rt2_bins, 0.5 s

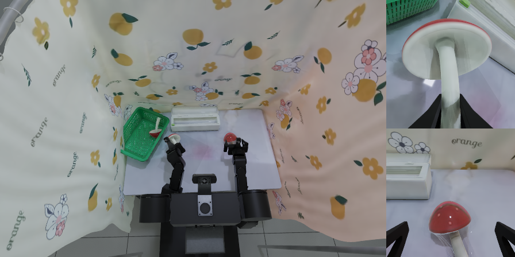R 444 -224 132, 93 1 -37, 1 -100 1, 99. L 418 139 119, 67 -4 -74, 39 -83 40, 19. Camera -124 50 1345, 48 -1 -88, -2 -100 0

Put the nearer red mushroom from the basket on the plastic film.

0 128 128 128 128 128 128 2 119 111 89 123 140 116 238
